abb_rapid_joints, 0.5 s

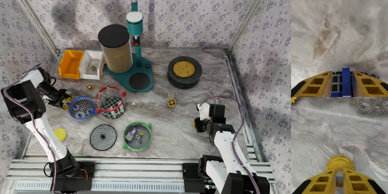R joints -6 58 23 -27 -9 -15, 230 -304 43, 48 10 -87, 19 -98 -1, 7. L joints 23 128 93 -74 18 -41, 329 400 18, -17 -40 -90, 93 -37 -1, 23. Camera -84 -49 877, 48 2 -88, 1 -100 -2
T_ROB_R: MoveAbsJ [-5.9,57.6,23.3,-27.2,-9.4,-15.4], vmax, fine, tool0;
T_ROB_R: g_MoveTo 7.3;
T_ROB_L: MoveAbsJ [22.8,127.7,92.9,-74.4,17.7,-40.7], vmax, fine, tool0;
T_ROB_L: g_MoveTo 23.3;

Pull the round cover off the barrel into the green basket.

T_ROB_R: MoveAbsJ [-5.0,53.9,28.6,-38.3,-10.5,-12.4], vmax, fine, tool0;
T_ROB_R: g_MoveTo 0.0;
T_ROB_L: MoveAbsJ [23.2,125.5,97.1,-81.4,17.7,-39.2], vmax, fine, tool0;
T_ROB_L: g_MoveTo 80.3;
